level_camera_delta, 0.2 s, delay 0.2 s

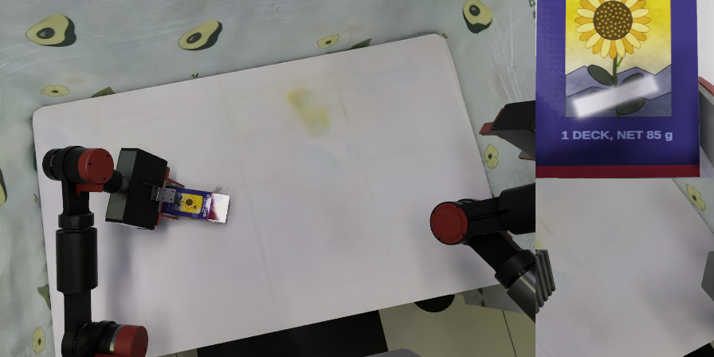R 381 688 203, -7 95 29, 86 20 -46, 70. L -199 948 147, 43 90 -6, -15 1 -99, 60. Camera 976, 0 98 20, 100 0 0

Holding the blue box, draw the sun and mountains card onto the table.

R500500500 L524500487499501499496
